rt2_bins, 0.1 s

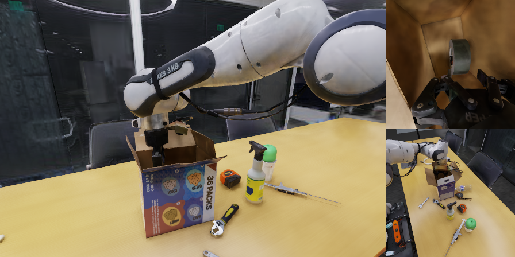R 636 337 175, -16 -3 -99, -95 29 14, 65. Camera 84 459 529, 87 -38 -31, -40 -92 -1

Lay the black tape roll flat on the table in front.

0 127 128 121 128 129 128 65
